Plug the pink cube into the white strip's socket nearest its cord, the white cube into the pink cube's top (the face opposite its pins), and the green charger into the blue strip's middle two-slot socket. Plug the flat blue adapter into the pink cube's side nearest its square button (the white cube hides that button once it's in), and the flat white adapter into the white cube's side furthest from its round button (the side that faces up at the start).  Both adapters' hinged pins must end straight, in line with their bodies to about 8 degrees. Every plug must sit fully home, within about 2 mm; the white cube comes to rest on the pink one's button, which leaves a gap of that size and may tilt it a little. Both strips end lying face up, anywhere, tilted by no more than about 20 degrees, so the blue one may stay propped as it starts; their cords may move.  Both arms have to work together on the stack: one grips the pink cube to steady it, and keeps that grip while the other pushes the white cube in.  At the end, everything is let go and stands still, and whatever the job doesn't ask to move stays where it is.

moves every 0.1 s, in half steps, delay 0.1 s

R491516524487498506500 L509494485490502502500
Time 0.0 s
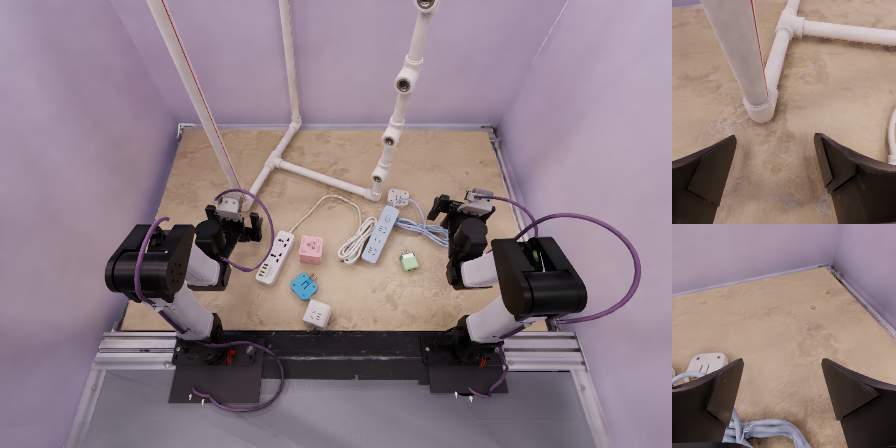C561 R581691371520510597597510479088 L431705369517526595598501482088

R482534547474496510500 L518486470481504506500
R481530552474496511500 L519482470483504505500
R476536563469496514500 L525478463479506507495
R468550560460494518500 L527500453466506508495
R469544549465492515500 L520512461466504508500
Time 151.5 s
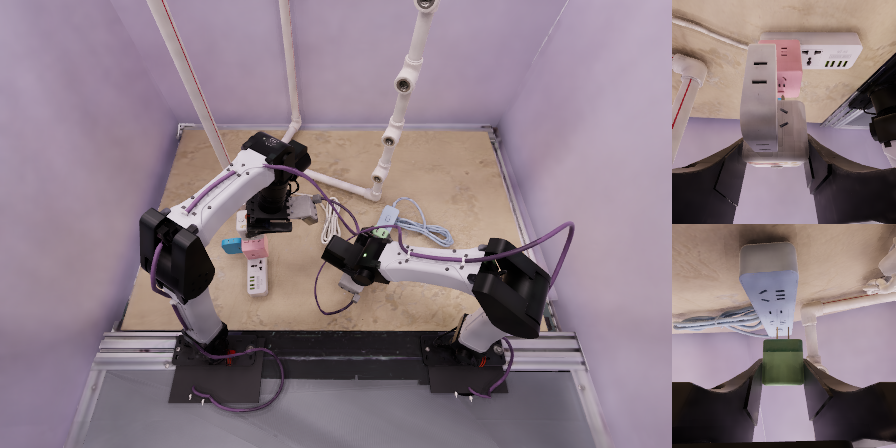C561 R526692345522572565412486545041 L445675342474597497513500401057

R513502494498498490490
R507500497
R504500498
hold
hold
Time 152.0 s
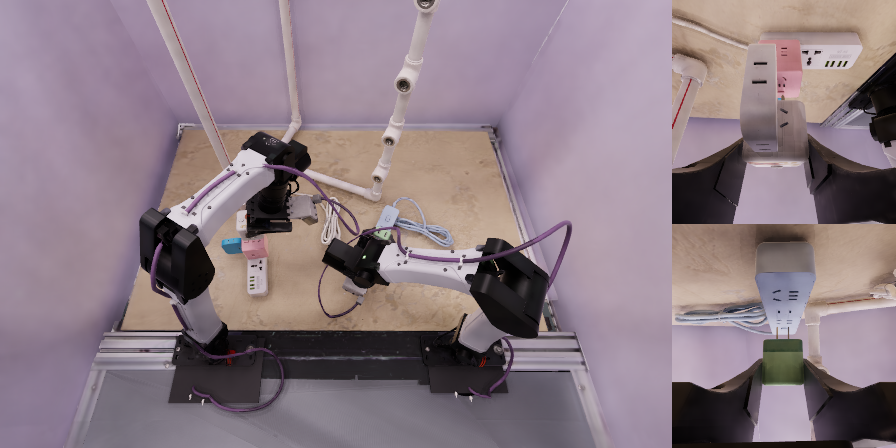C561 R528692344525572565411491544041 L445675342474597497513500401057

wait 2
R495504498
R490508498
R490508498
R490512498
R494514501
R494512501
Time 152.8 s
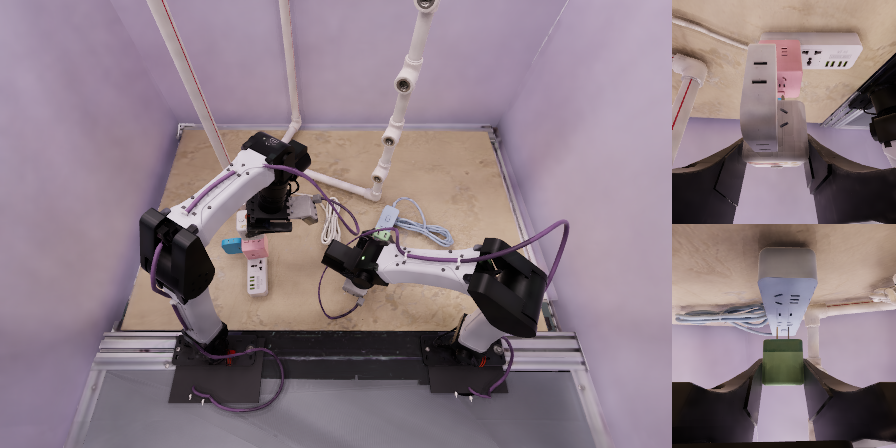C561 R527693344525572565410492544041 L445675342474597497513500401057

R494510501
R494508501
R494506501
R494506501
R494506501502502505490
R494506501
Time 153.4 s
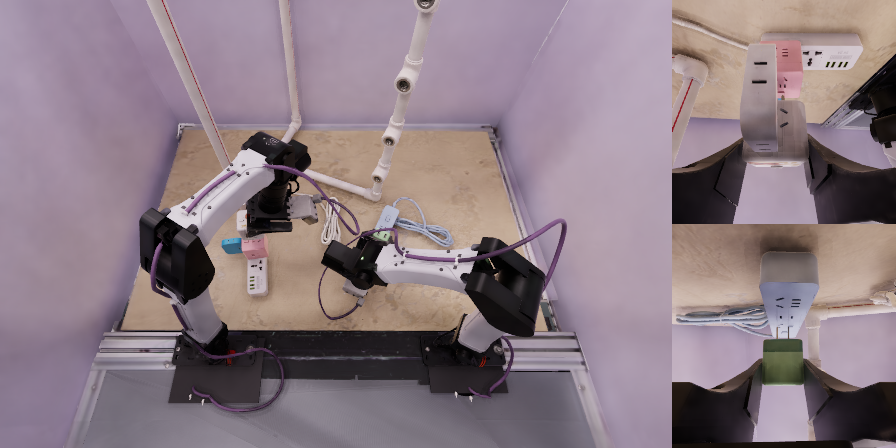C561 R527694344526572565410493544041 L445675343474597497513500401057

R496504500
hold
hold
hold
hold
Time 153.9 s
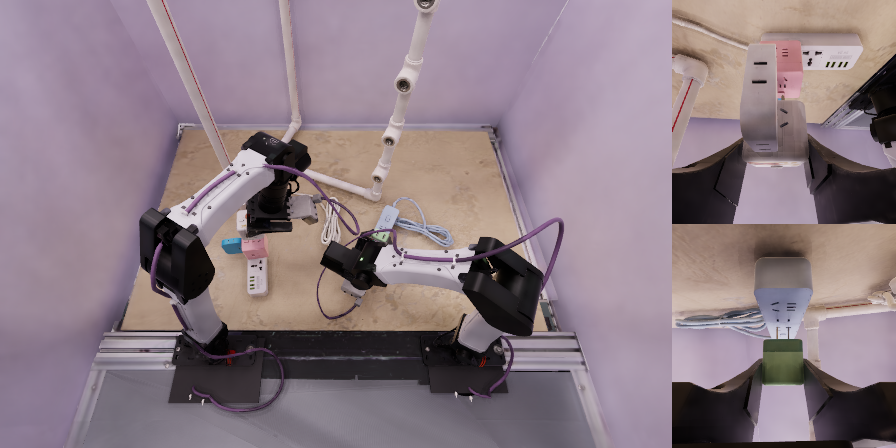C561 R527694344525572565411490545041 L445675343474597497513500401057

hold
R501502502
R501504502
R501506502
R501508502
R500508504
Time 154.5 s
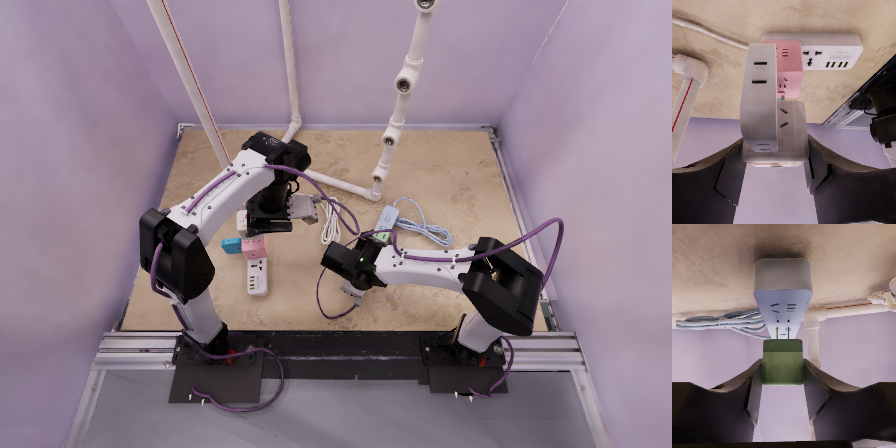C561 R527695344525572565411490545041 L445675343474597497513500401057

R500508504
R500506504
R502506504
R502506504
R502506504
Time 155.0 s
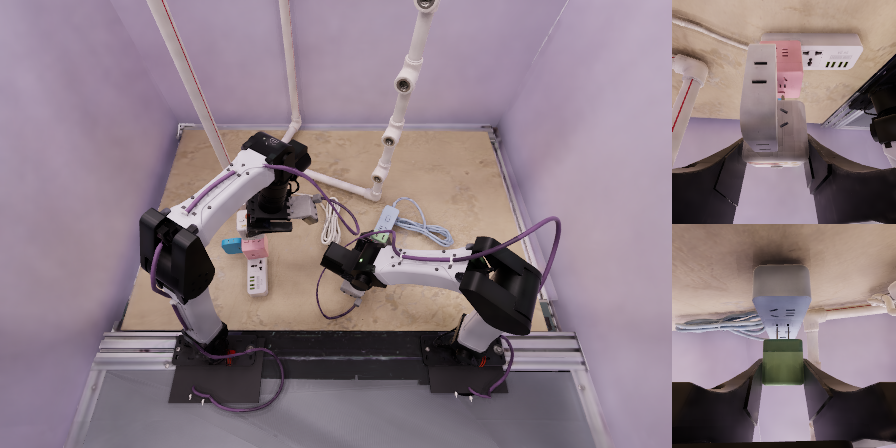C561 R526696344524572565411490545041 L445675343474597497513500401057

R502508505
R502510505
R502508505
R502506504
R502506504
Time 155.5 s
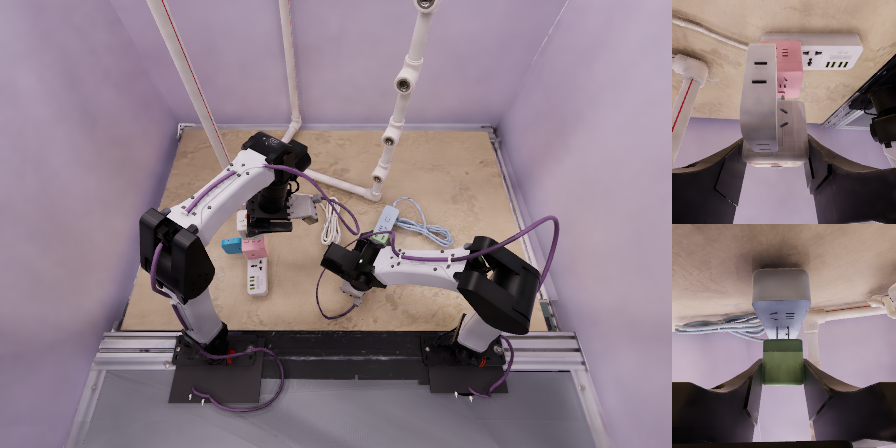C561 R526696344524571566411489545041 L445675343474597497513500401057

R502506504
R502506504
R501506502
R501506502
R502506499
R502506499
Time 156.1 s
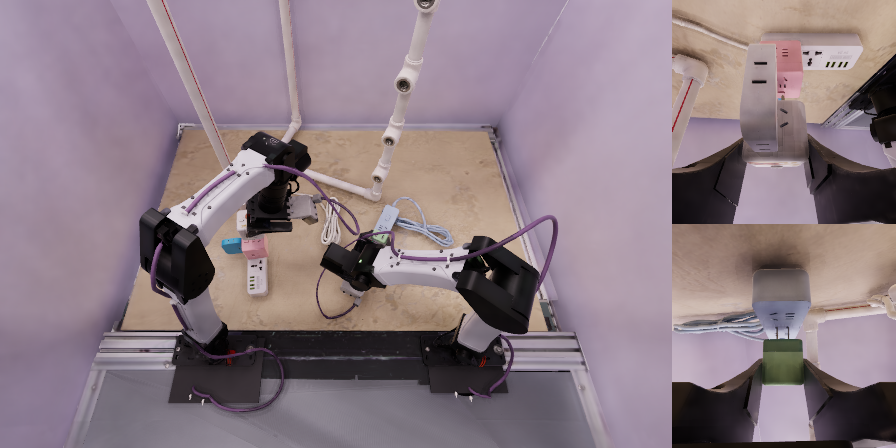C561 R526696344525571566411490544041 L445675343474597497513500401057

R502506499
R502506499
R502506499
R502506499
R501496497
R500486496501500502490
R502476495498500501490
R504466494
R504456494496502502490
R504446494496504502490
R499452498
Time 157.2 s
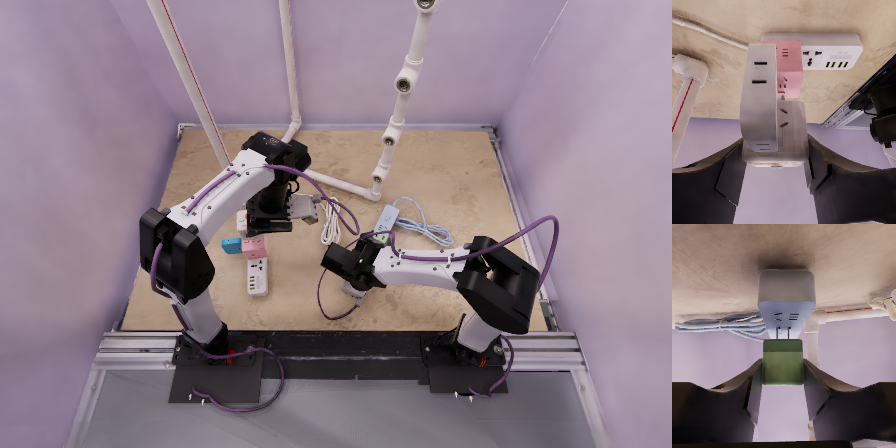C561 R527697344526572565411492544041 L445675343474597497513500401057

R497458503502504505490
R498470505505504507490
R497474508506504508490
R494472507508502508490
R493472505508502508490
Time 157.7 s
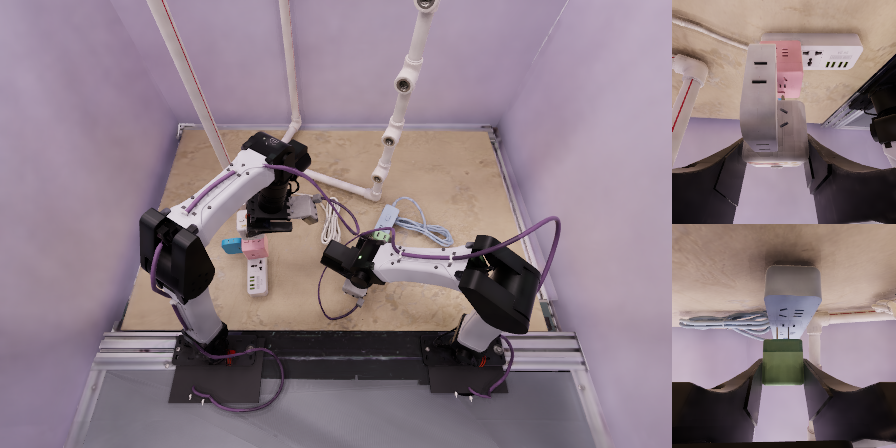C561 R528696344527573562411495545041 L445675343474597497513500401057

R493472505507502506490
R495472504507502506490
R495472504507502506490
R495472504507502506490
R495472504507502506490
R493472505507502506490
R493474505507502506490
R495480504506500504490
R500490500
hold
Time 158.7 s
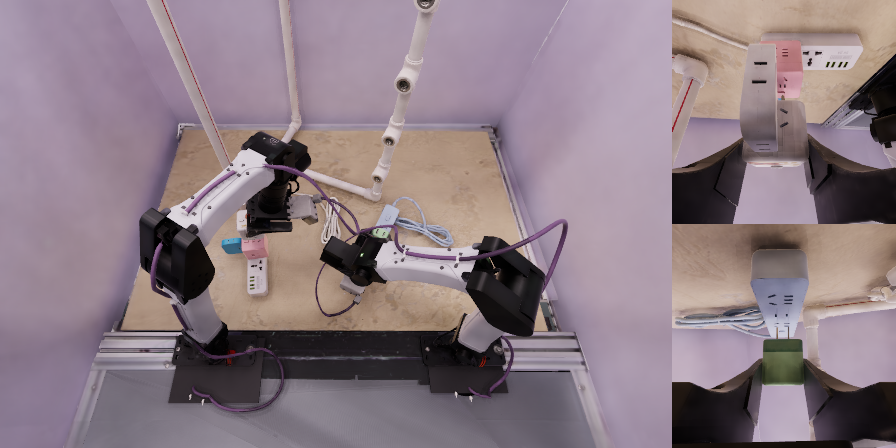C561 R526693344524573564411490545041 L445675343474597497513500401057

hold
R504502498
R502504499
R502504499
R502504499
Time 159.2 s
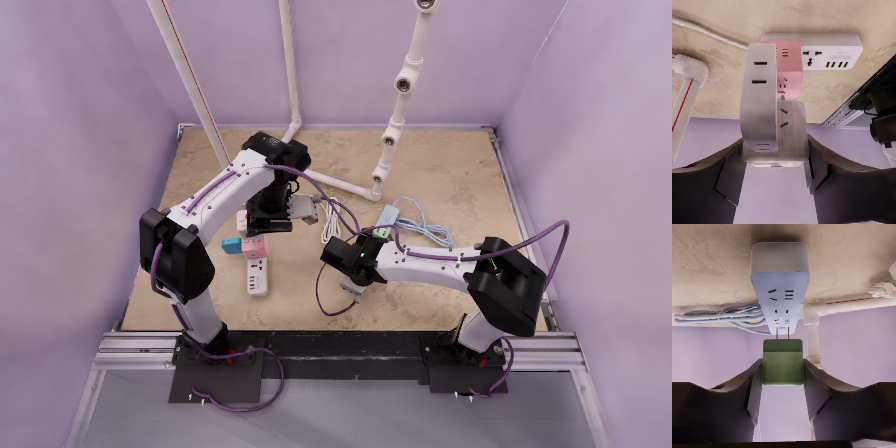C561 R527692345525572565412490545041 L445675343474597497513500401057

R502504499
R502504499
R502506499
R502504499
R502504499
R502504499
R502504499
R502504499
R503510497
R503514497
R501518497
R498520501
R495516504
R495514504
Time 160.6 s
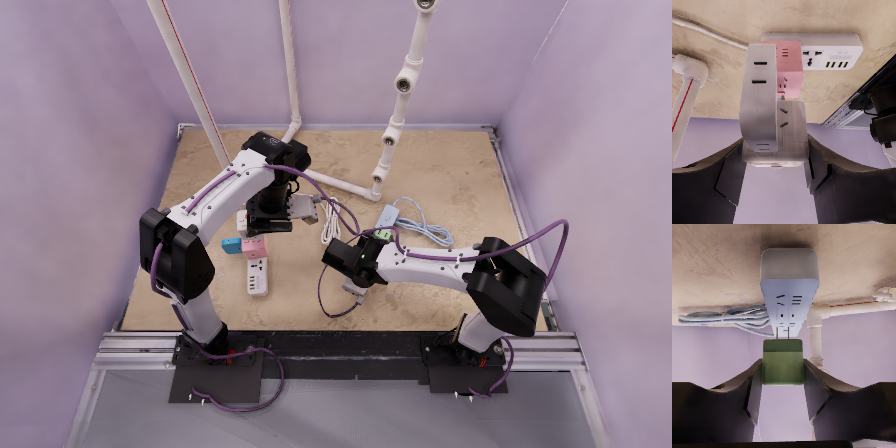C561 R528693344526572564411491546041 L445675343474597497513500401057

R493510503
R493510503
R495510502
R495508502
R496504502
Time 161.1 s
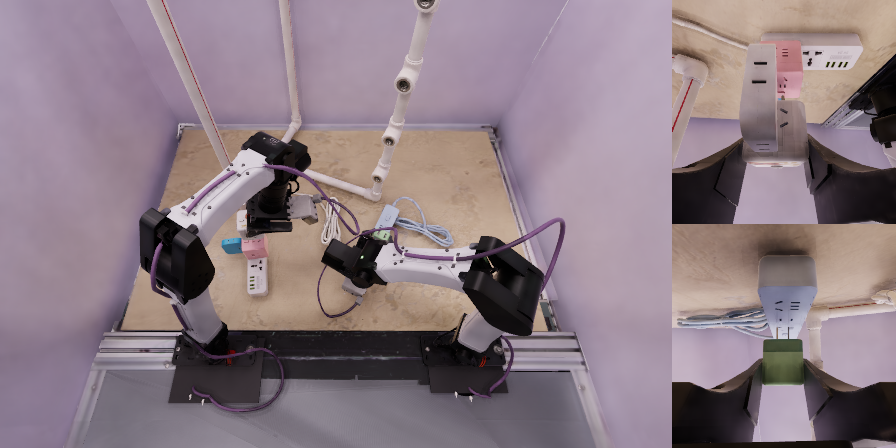C561 R527695344526572564411491546041 L445675343474597497513500401057

hold
hold
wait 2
R499500503
R498502505
R498502505
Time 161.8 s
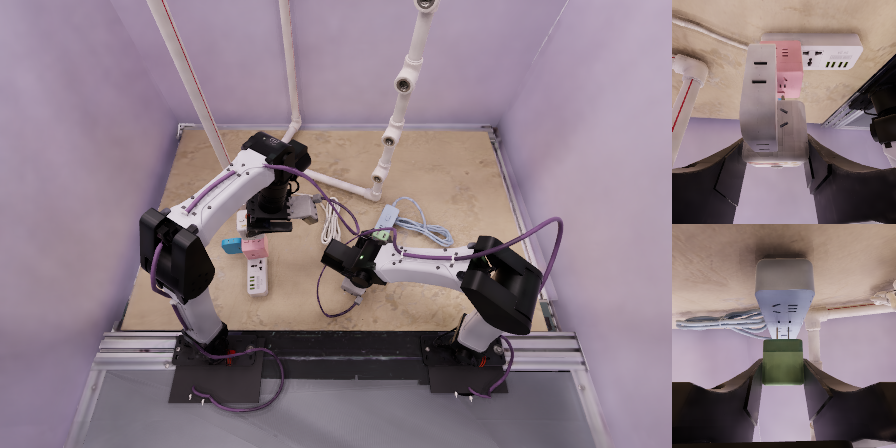C561 R527695345525572565411491545041 L445675343474597497513500401057

R497504503
R497502503
hold
hold
hold
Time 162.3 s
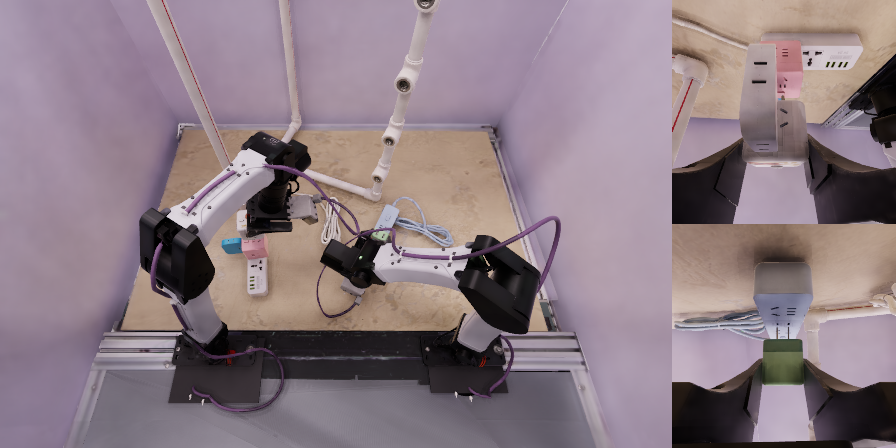C561 R526696345525572565411491545041 L445675343474597497513500401057

hold
R499500503
R500502504
R500502504
R501502506
R500504504
R502504504
R502508504
R502510504
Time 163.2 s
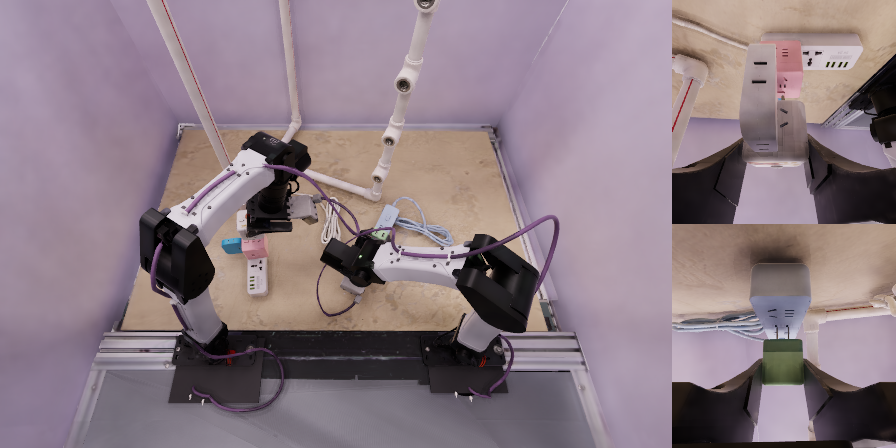C561 R526696346525572565411491545041 L445675343474597497513500401057

R503510501
R504508498
R504508498
R504508498
R504508498
R504510498
R504508498
R503508497
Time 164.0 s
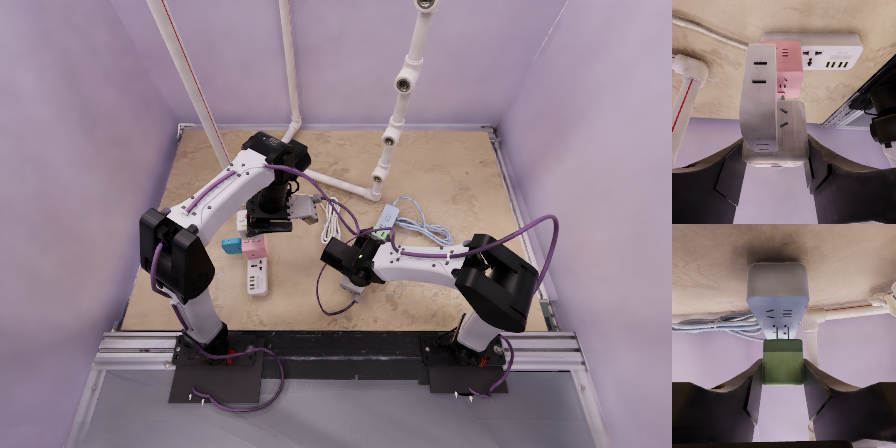C561 R526696346525571566411490545041 L445675343474597497513500401057

R503508497
R503508497
R503508497
R503508497
R501496497
R500486496500500500490
R501476493498502501490
R502466490
R502458486496502502490
R500448485
R495450493501502506490
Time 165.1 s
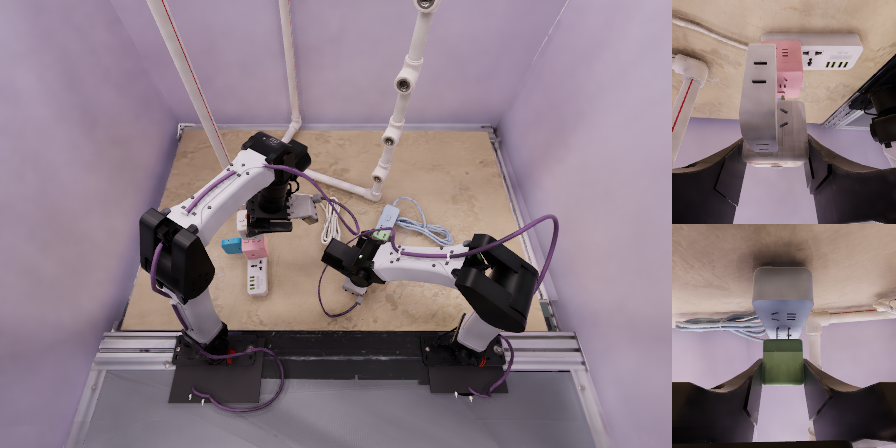C561 R528697345527573563411494545041 L445675343474597497513500401057

R489456500506502508490
R487464506507502510490
R484470507509502511490
R484468507509502511490
R484468507509502511490
R485468506509502509490
R485468506509502509490
R485468506509502509490
R485468506509502509490
R486468508509500509490
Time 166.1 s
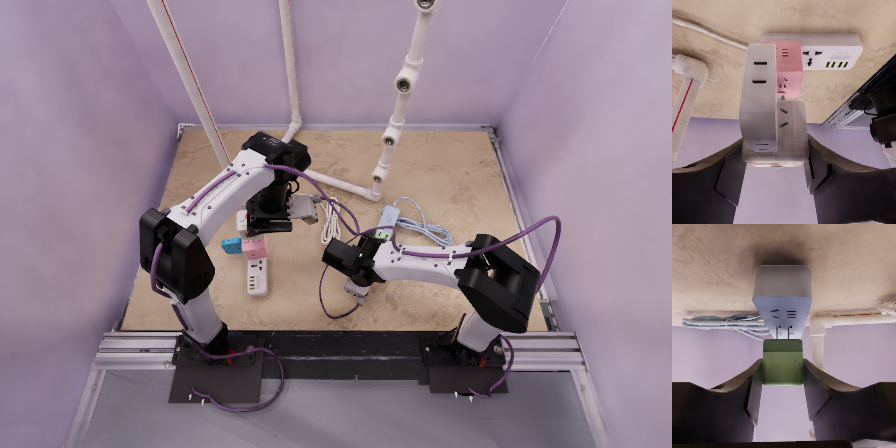C561 R529696344528574561411496546041 L445675343474597497513500401057

R488470507509500509490
R493478503507500506490
R496484502
R498492501
hold
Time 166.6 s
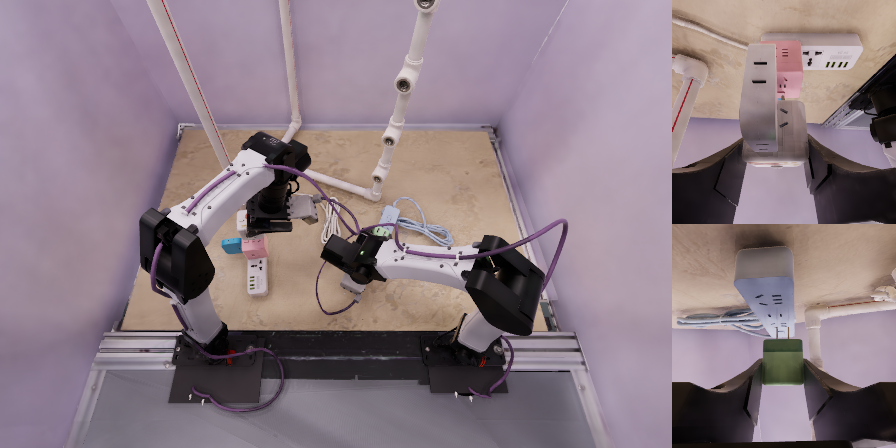C561 R527693345525574563412490547041 L445675343474597497513500401057

hold
hold
hold
hold
hold
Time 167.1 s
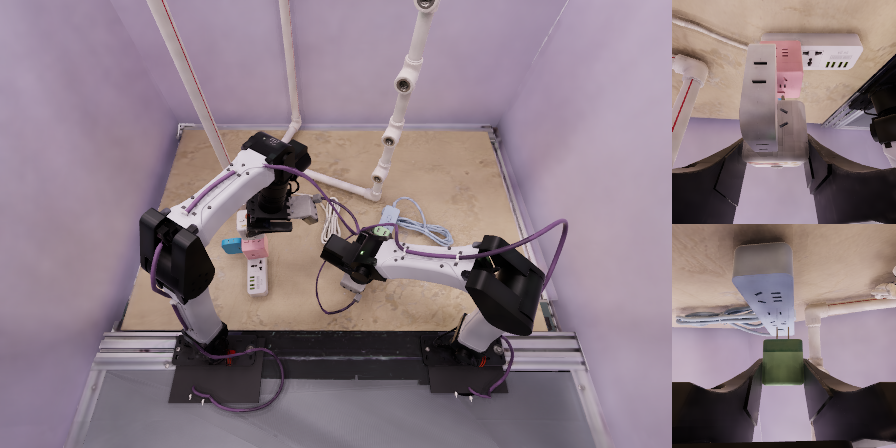C561 R527692345526573564412490547041 L445675343474597497513500401057

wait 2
R503504497499496498490
R505506496499492498490
R508508492498490496490
R509512491498488495490
R507516490497486493490
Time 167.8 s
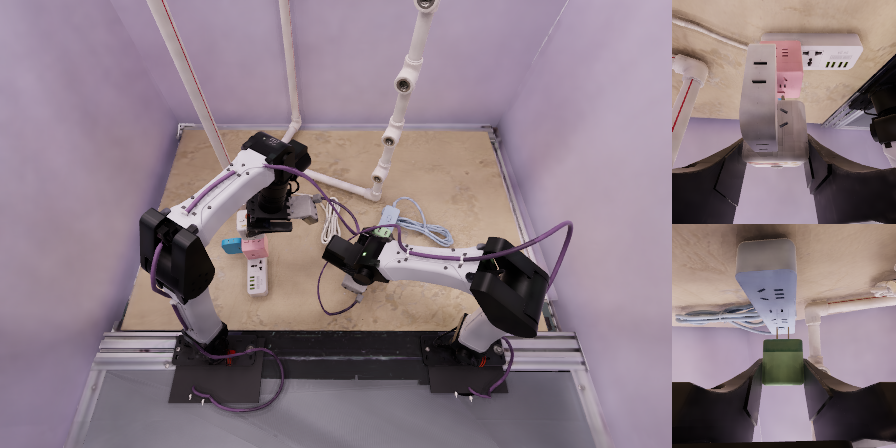C561 R528692345525572564411490545041 L445675343474597497513500401057

R506518493496486495490
R504518494496488495490
R500518496497490497490
R499520498497492497490
R499524498497494497490
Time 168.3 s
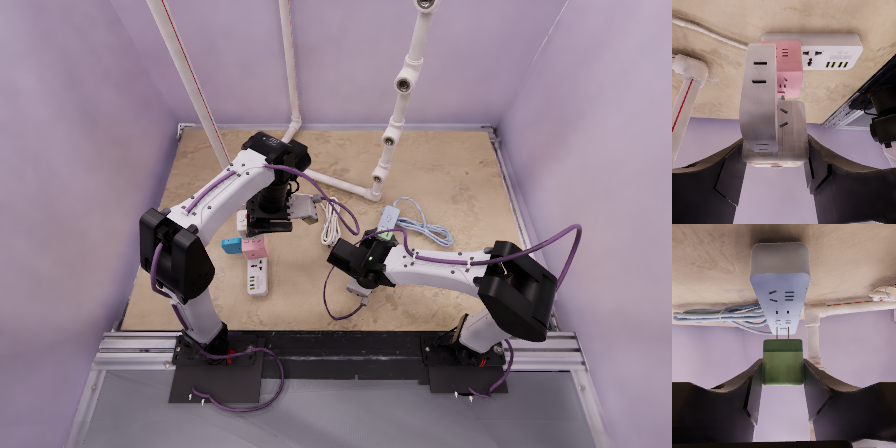C561 R529692344523572566409491541041 L445675343474597497513500401057

R501522497497496497490
R501520497
R501520497497496497490
R503520497495496498490
R503520497496496495490
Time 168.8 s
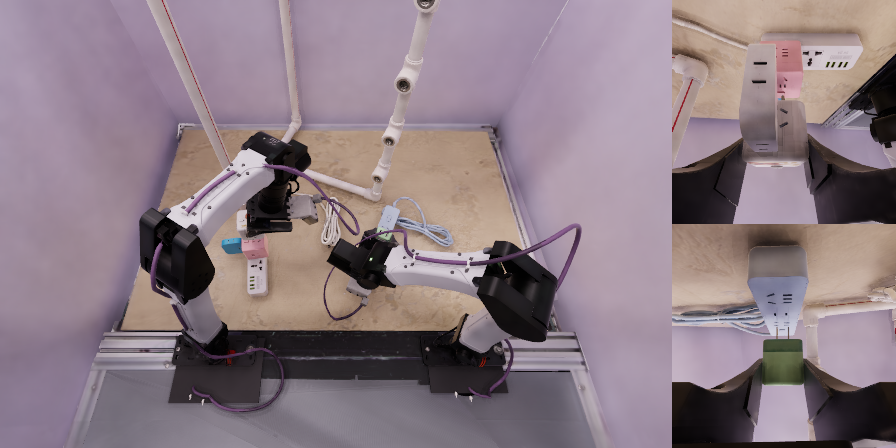C561 R528693344522572566409491540041 L445675343474597497513500401057

R502518495494496496490
R503516497495496498490
R499514498
R499512498
R497506499
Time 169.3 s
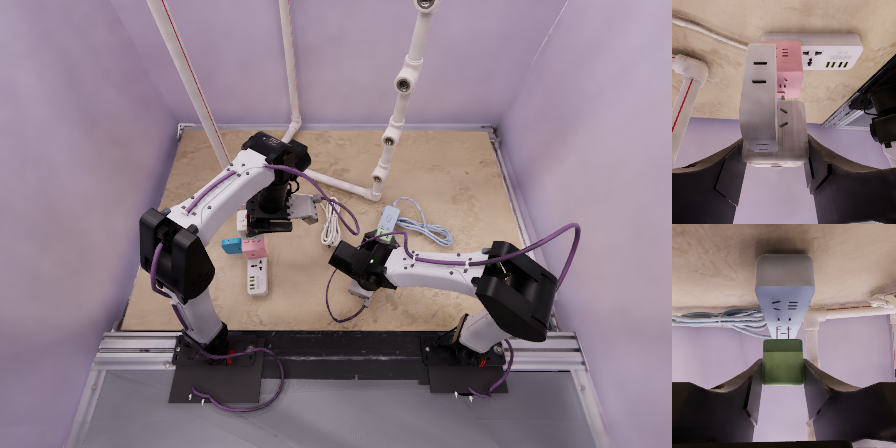C561 R529694344522572566408493539041 L445675343474597497513500401057

R497504499
hold
hold
hold
hold
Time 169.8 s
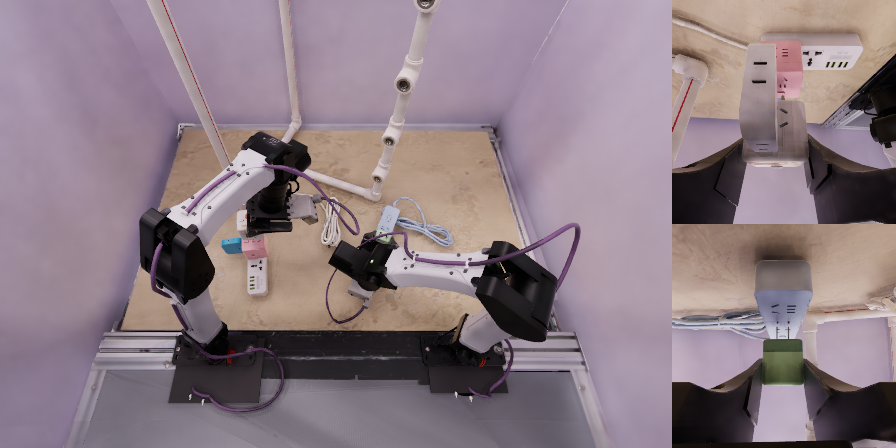C561 R528695343521573565408492538041 L445675343474597497513500401057

hold
R501502502
R502504504501502497490
R502504505502504499490
R502506505
R502500505
R501498506
R502498505
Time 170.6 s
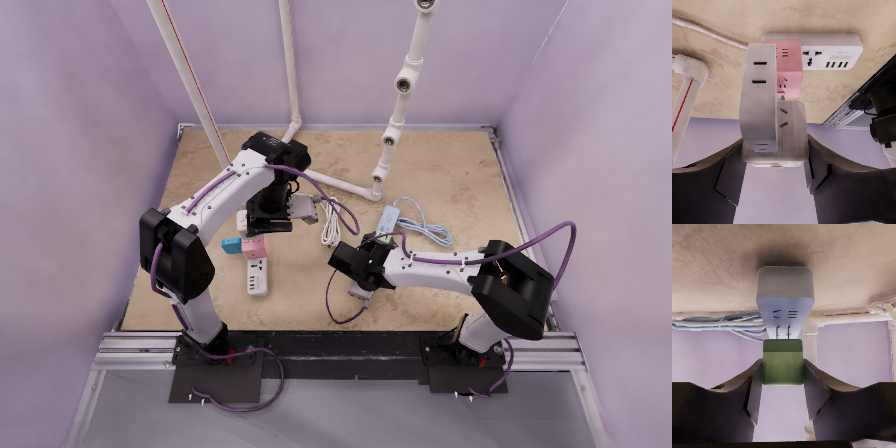C561 R528696343522573564408494538041 L445675343474597497513500401057

R502498505
R502498505
R502498505
R504498505
R504498505
R503496503
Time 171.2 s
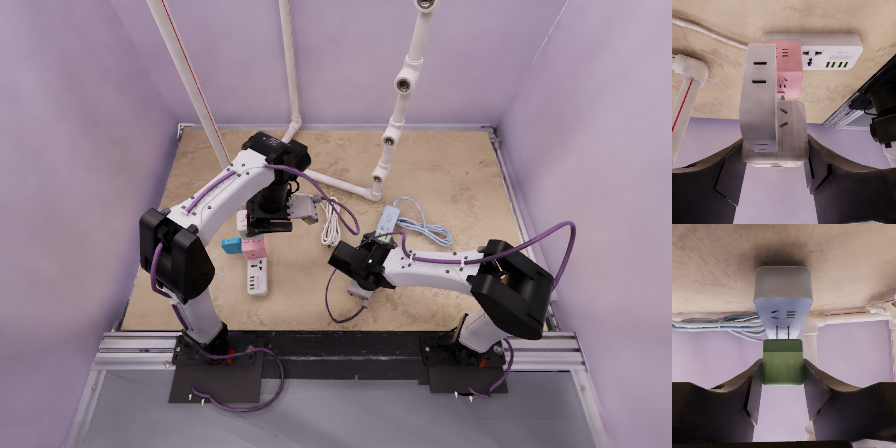C561 R528696344522573565408493539041 L445675343474597497513500401057

R503496501
hold
hold
R501498502
R501500502
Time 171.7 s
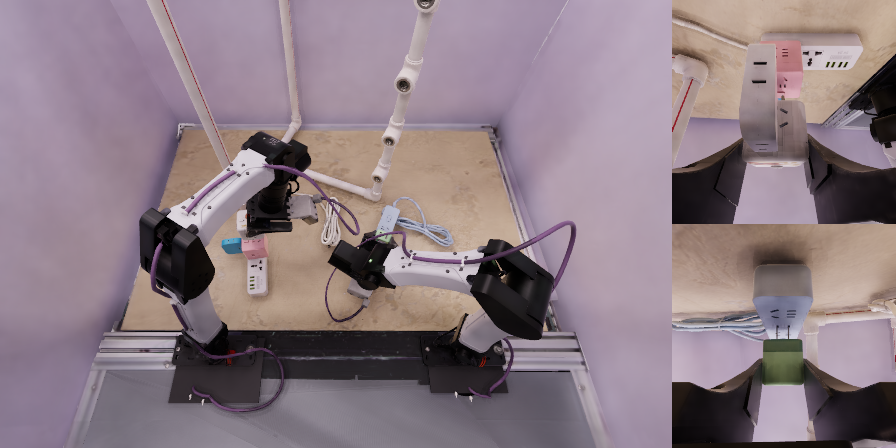C561 R529696344522573565408492539041 L445675343474597497513500401057

R501502502
R499504503
R499506503
R499508503
R501506502
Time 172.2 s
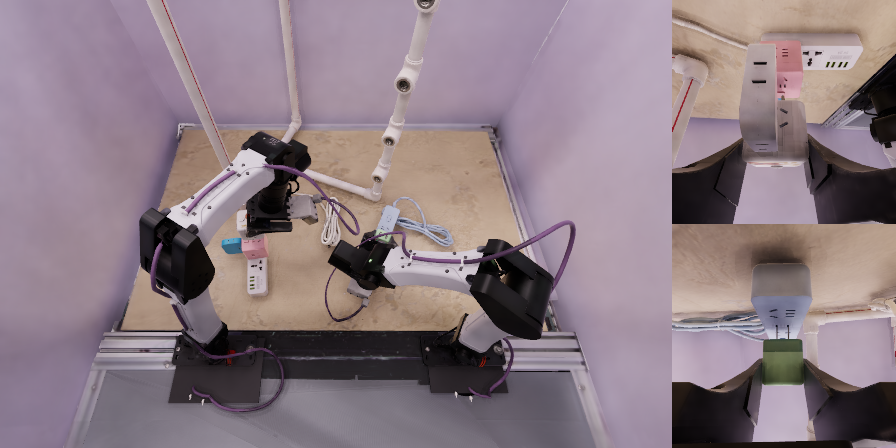C561 R528696344522573565409492540041 L445675343474597497513500401057

R500504500
R502504499
R502504499
R502504499
hold
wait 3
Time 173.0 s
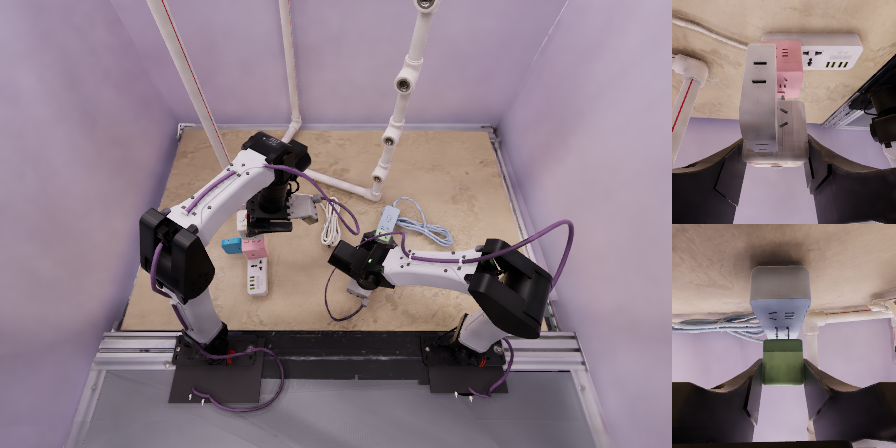C561 R528697345522573565409492540041 L445675343474597497513500401057

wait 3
R501508502
R500514504
R500520500497500499490
R498522496496498500490
R499522492494498501490
R500526489491498500490
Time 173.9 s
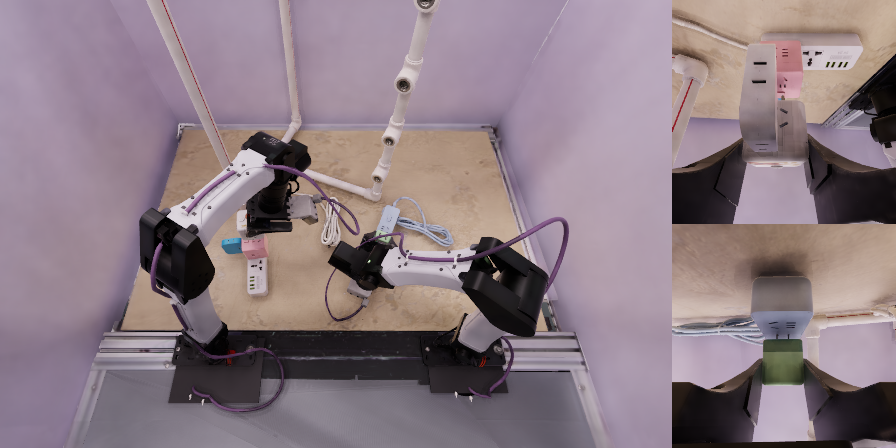C561 R529699345523572565409492540041 L445675343474597497513500401057

R502536484484496498490
R502544479479496498490
R504556474475496498490
R506564469471496498490
R507570466468494497490
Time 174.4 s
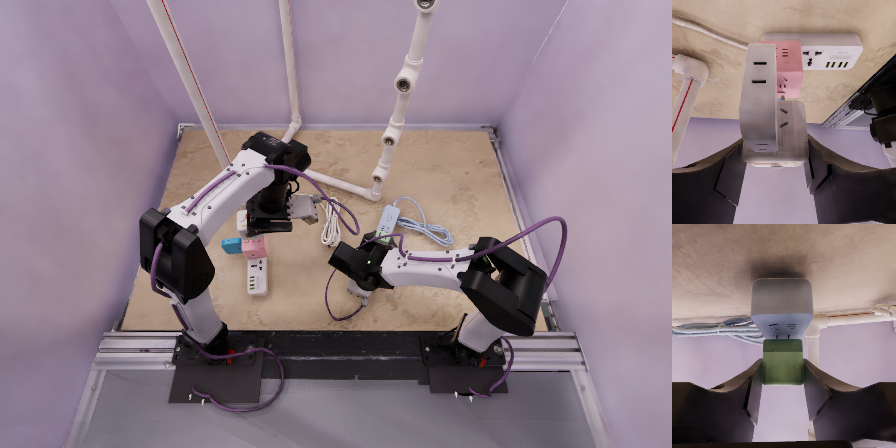C561 R529699345523571566409492540041 L445675343474597497513500401057

R508568464466494498490
R509572461464494498490
R508570459464496498490
R509574457462496497490
R510580454460496498490
R513584450457494497490
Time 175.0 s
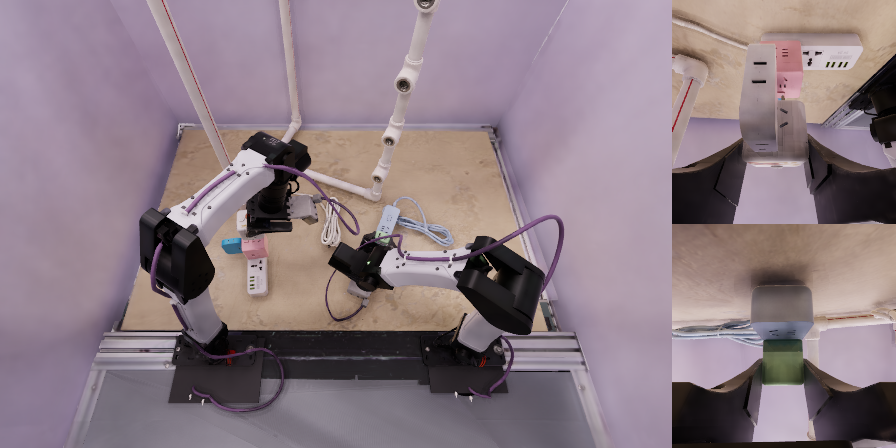C561 R529700345523571566409492540041 L445675343474597497513500401057

R513586450455494498490
R513586450455494498490
R513586450455496498490
R513586450455496498490
R513586450455496498490
R513586450455496498490
R513586450455496498490
R513586450455496498490
R513586450455496498490
R513586450455496498490
R513586450455496498490
R509560465469496499490
R506534480482498499490
R504518489491500500490
R502502499499500498490
R502502499497500499524
R501506497497500499524
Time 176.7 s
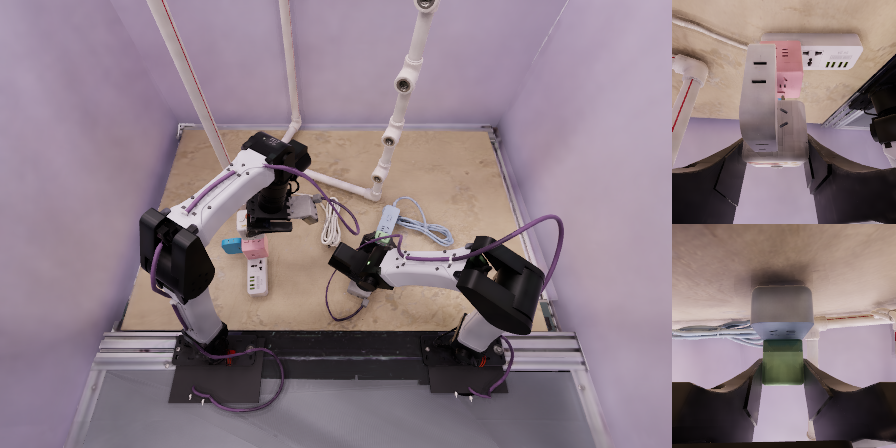C561 R529700345523571566408493540041 L445675343474597497513500401057

R501506497497500499523
R501506497
R501504497
R501502497
R501502497
R493478475
R486454454
R469440444499504513500
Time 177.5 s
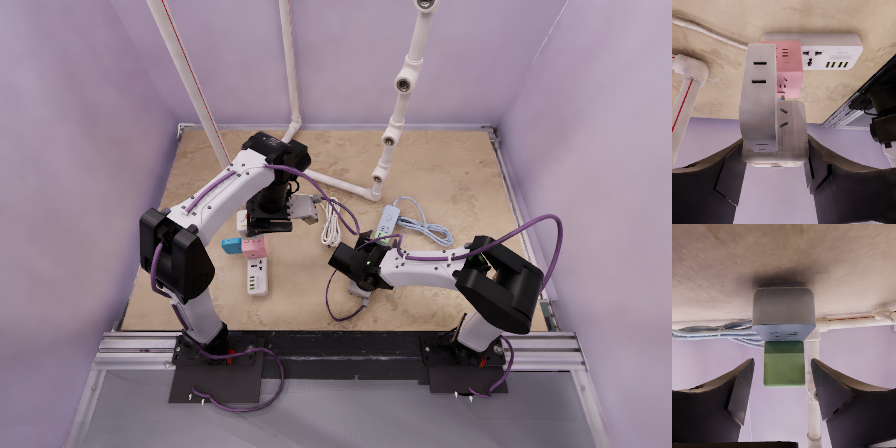C561 R530701344525572565408496540064 L445675343474597497513500401057

R450424446504510529500
R443430464508518547505
R445448474506524554505
R446464478505526557506
R440468478503524560500
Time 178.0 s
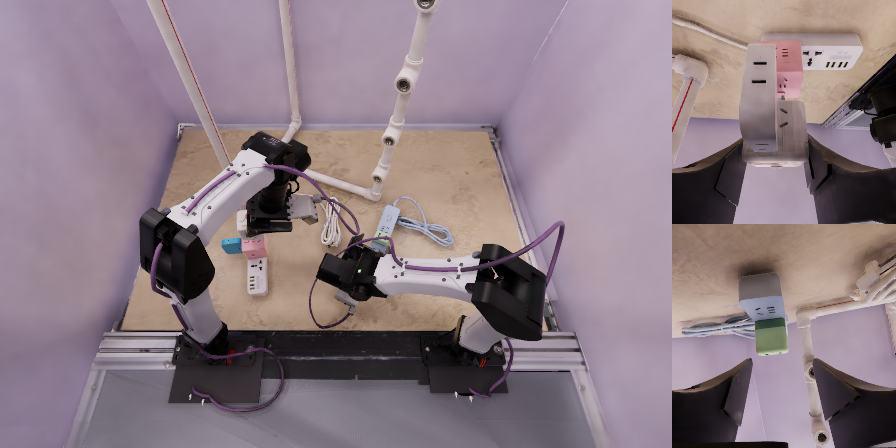C561 R522693338517573567413480544069 L445675343474597497513500401057

R430468481504524564505
R426468480503522566500
R422468482505522570505
R418468484506522572500
R414466483506522572500
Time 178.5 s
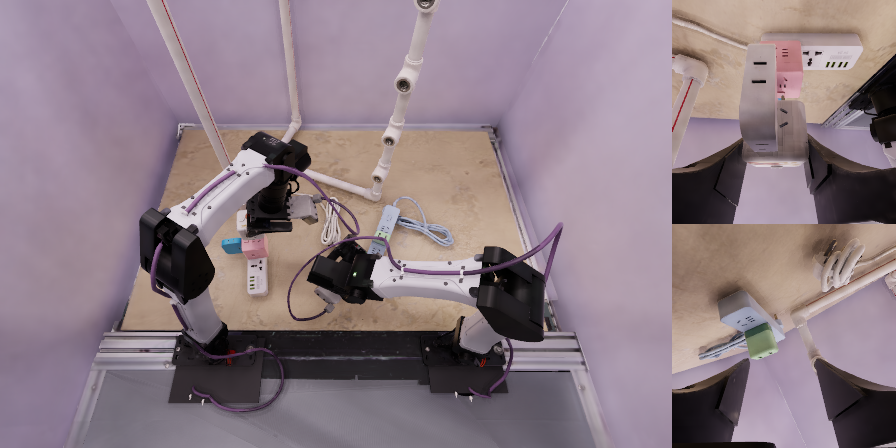C561 R514690335506573568428456554075 L445675343474597497513500401057

R410464485506522574500
R408466486506522574500
R410470485506522574500
R411472487506522572500
R409472488506524574500
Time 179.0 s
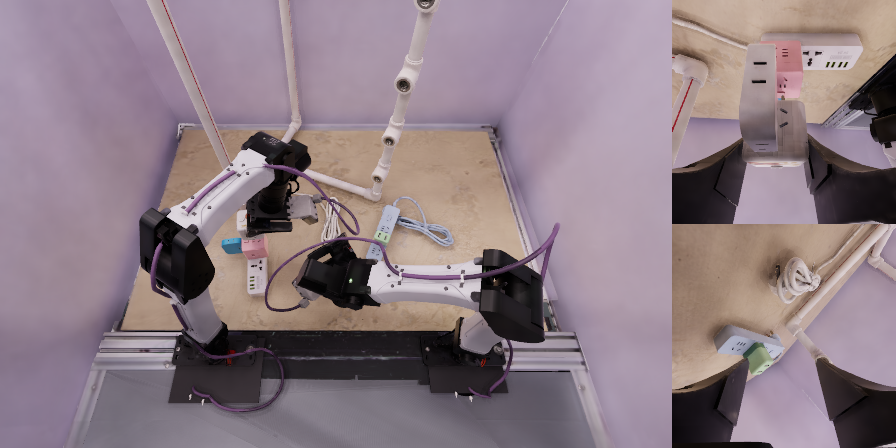C561 R504688333491570571454434559076 L445675343474597497513500401057

R408470490508524573505
R409468492509524575505
R411468491511524574505
R411466491512526576500
R409468492512526576500
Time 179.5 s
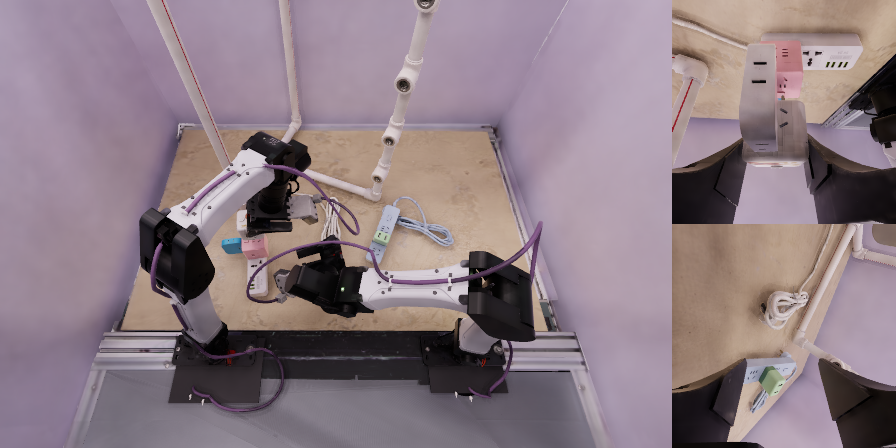C561 R493688331479561576488421560082 L445675343474597497513500401057

R409468492510526577500
R408468495511526578500
R408466495511524580500
R407468493511524580500
R409468492511524580500
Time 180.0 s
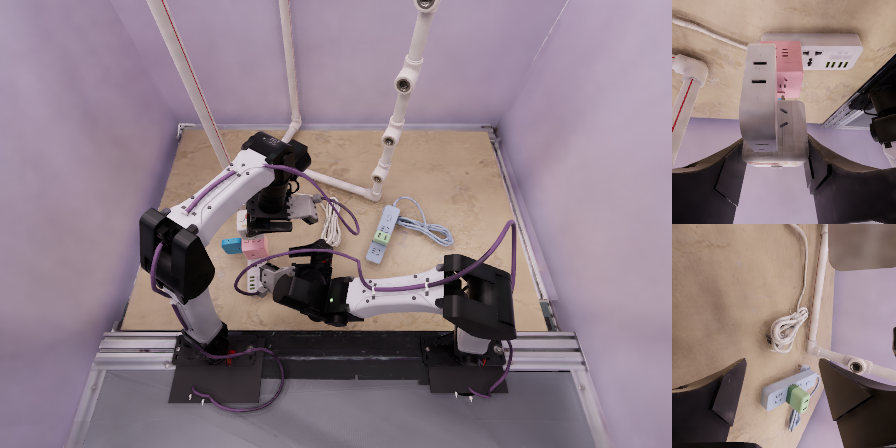C561 R483690330473551582518419556082 L445675343474597497513500401057

R411470491510524581506
R410470494510524581506
R410470494510524583505
R409470492510524583500
R411472491510524583500
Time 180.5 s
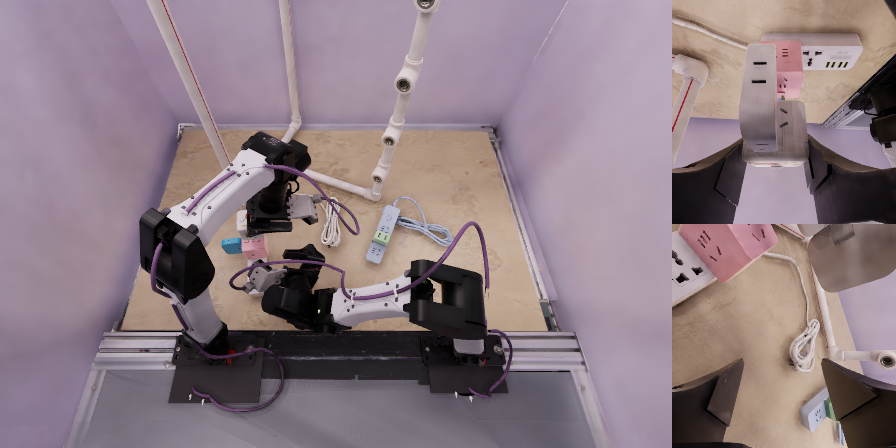C561 R473694330470537588549427547088 L445675343474597497513500401057

R413472491510524583500
R415472490510524583500
R416474489510524583500
R418474488508524582500
R420474487508522582500
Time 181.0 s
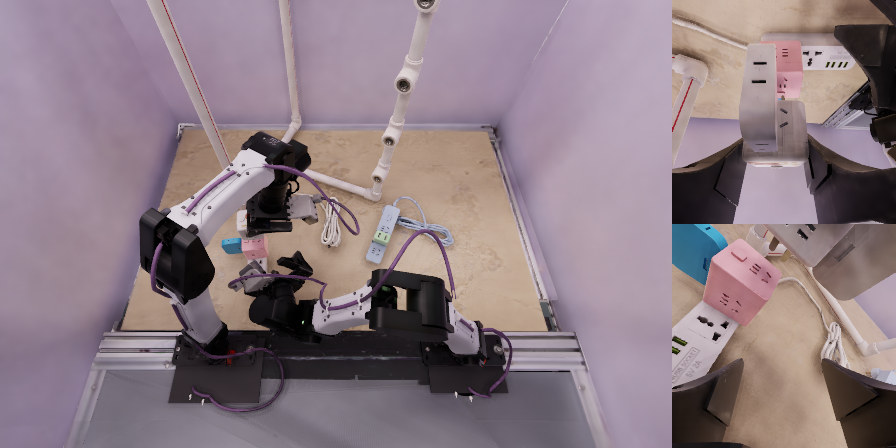C561 R462698329473521594576445534088 L445675343474597497513500401057

R426474487508520577500
R433474488508518573500
R442476487506514563500
R454472485503508551500
R456468485502506545500
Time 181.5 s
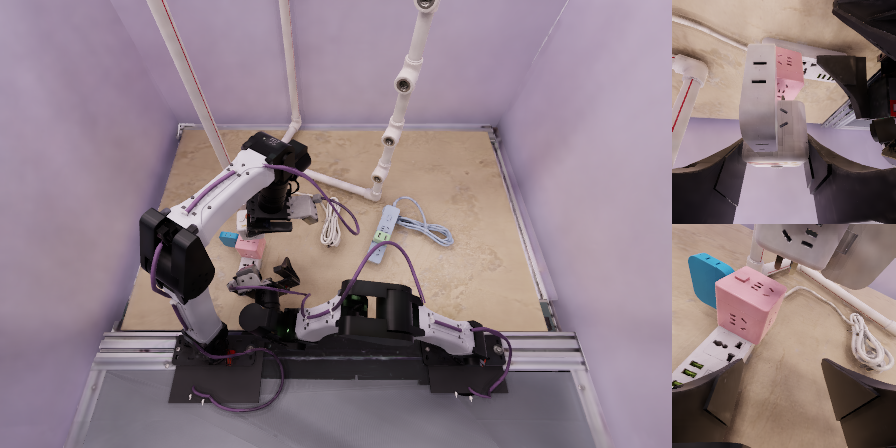C561 R453701329481508598593469520088 L445675343474597497513500401057

R458470484503504542500
R453472483503502542500
R455480483504502538500
R460482483502502534500
R460480483504502533500
